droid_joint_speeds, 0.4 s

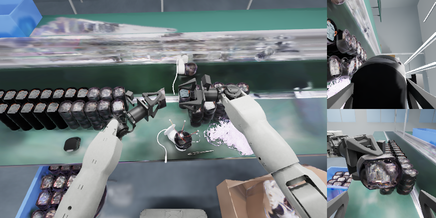R joints -20 -23 26 79 -27 1 71, 583 -11 284, 0 100 -1, 100 0 1, 89. L joints -4 23 -13 -104 110 31 -6, 569 85 278, 67 -74 -5, -1 -7 100, 62. Torso joints -88. Base. Head 0 58. Camera 160 60 834, 54 1 -84, 0 -100 -1

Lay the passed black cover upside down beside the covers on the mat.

[-0.11, -0.14, 0.07, -0.03, 0.19, -0.14, 0.03, 0.00, -0.20, 0.48, 0.25, -0.29, -0.15, 0.06, -0.33, 0.55, 0.000, 0.000, 0.000, 0.000, 0.00, 0.00]
